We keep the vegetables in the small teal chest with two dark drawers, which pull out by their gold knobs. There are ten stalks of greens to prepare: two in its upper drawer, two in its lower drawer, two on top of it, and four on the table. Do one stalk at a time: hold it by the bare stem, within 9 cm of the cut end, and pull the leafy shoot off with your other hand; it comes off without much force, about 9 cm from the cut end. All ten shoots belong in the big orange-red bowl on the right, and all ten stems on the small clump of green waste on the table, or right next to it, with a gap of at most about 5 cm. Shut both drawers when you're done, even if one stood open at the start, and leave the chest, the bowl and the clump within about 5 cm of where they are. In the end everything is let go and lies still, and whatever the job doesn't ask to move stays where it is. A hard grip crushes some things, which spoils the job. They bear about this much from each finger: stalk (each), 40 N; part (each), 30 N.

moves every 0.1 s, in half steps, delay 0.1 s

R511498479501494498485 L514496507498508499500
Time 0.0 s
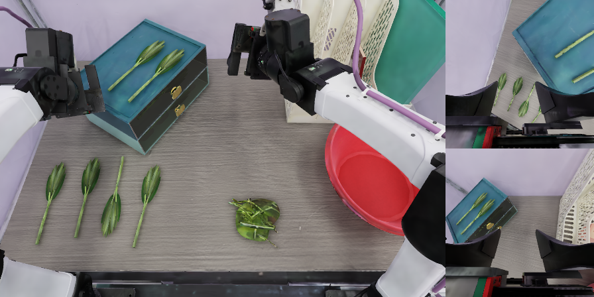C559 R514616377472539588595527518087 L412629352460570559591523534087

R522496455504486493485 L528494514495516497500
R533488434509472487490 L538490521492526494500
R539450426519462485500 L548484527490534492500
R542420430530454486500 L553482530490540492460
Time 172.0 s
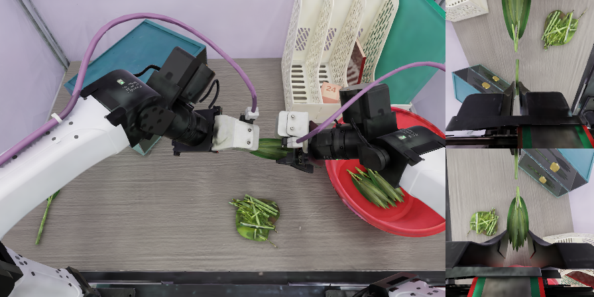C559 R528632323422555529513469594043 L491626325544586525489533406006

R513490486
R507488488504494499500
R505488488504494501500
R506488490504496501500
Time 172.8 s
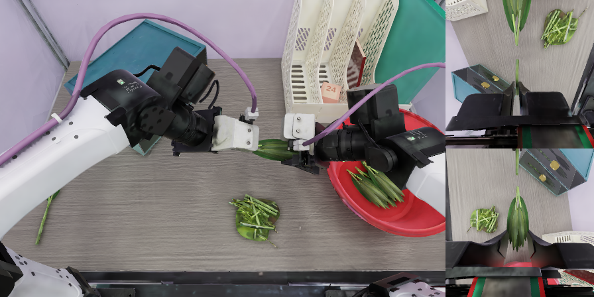C559 R530631322422555529512467594043 L491626325544586525489533406006

hold
hold
hold
hold
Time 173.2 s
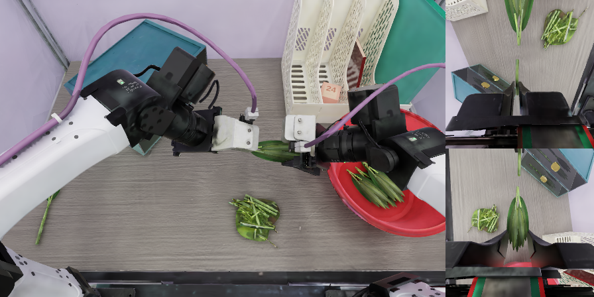C559 R530631321421555528511468594043 L491626325544586525489533406006

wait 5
R525498502493512498500 L508512492500502500500
R552498501487524497500 L517520485498504500500
R578496499480536495500 L532538471492510502500
R589490494478544493500 L542554461486516503500
R593488491475548492500 L548572453481520507500
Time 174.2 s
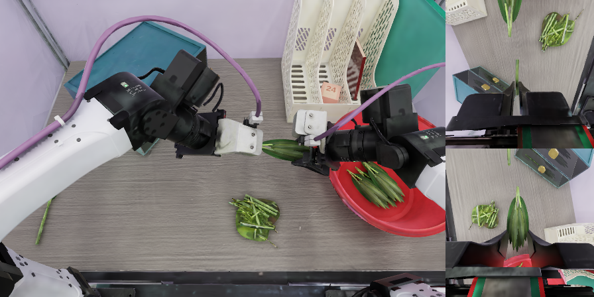C559 R538632322425557533521473594043 L493626323545586524486533407006

R595486493473550490500 L551586448475524508500
R597488494470550489500 L553592448473526509500
R599492492470552489500 L552590444473528509500
R600496489468550489500 L550582446475528506500
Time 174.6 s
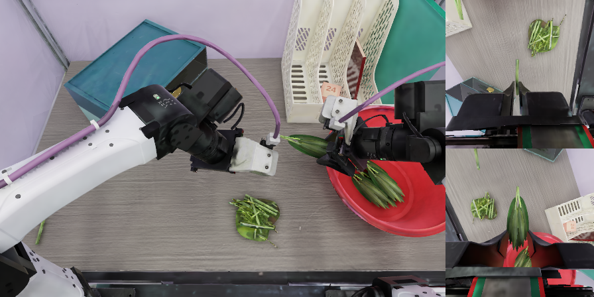C559 R554630322437564543544484588043 L501636315543590510474523406006

R599500485467550490500 L548576447475526506500
R600500487467550490500 L546572451477526506500
R600502487466550488500 L542566454479524505500
R599508485464550488500 L539558459480522503500
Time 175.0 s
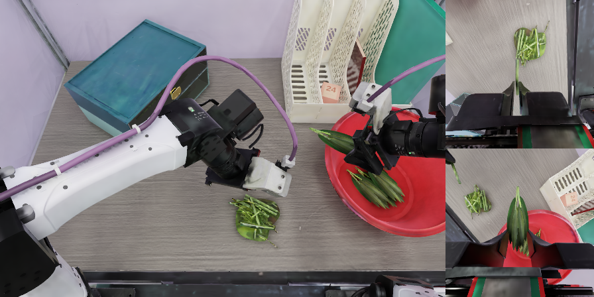C559 R567629321448571548561492579043 L506644310540592498464513408006

R599510483464550488500 L538552462482522501500
R598520481468546489500 L534548465482520501500
R596532482473540490500 L533546467484520500500
R572528484480528493500 L526538473485514500500
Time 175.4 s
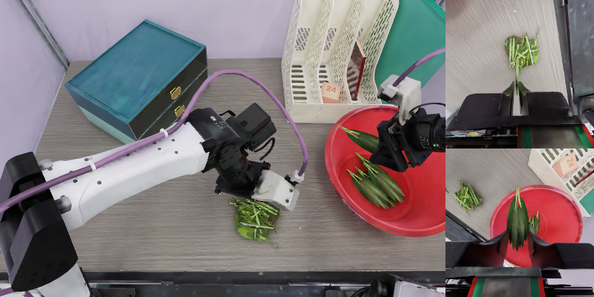C559 R583631320463580548579500561043 L511651305537592487455506411006

R561542487486516493500 L523536476486514501500
R553556489490508494500 L521536476488514501500
R543556489494504493500 L517534479488512501500
R535574491495500495500 L514540474488510501500
